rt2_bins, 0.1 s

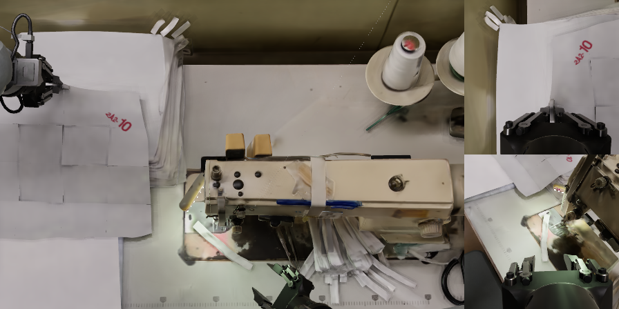R 313 -87 114, 51 40 -76, 80 -54 26, 50. L 677 292 138, 33 -22 -92, -94 4 -34, 8. Camera 114 -30 1335, 33 0 -94, -1 -100 0

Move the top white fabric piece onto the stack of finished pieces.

0 128 128 128 128 128 128 112 135 125 131 127 115 129 255
